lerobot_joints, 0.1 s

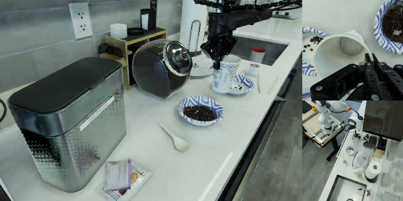R joints 22 1 -9 -125 -8 124 18, 517 103 152, -2 -12 -99, 0 99 -12, 4. Camera 78 571 401, 75 -38 -54, -45 -89 1
{"j1.pos": 22.3, "j2.pos": 1.4, "j3.pos": -8.5, "j4.pos": -124.8, "j5.pos": -8.1, "j6.pos": 124.3, "j7.pos": 18.0, "grip.pos": 4}

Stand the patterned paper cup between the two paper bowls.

{"j1.pos": 22.5, "j2.pos": 2.1, "j3.pos": -8.4, "j4.pos": -128.1, "j5.pos": -8.9, "j6.pos": 129.1, "j7.pos": 19.3, "grip.pos": 0}
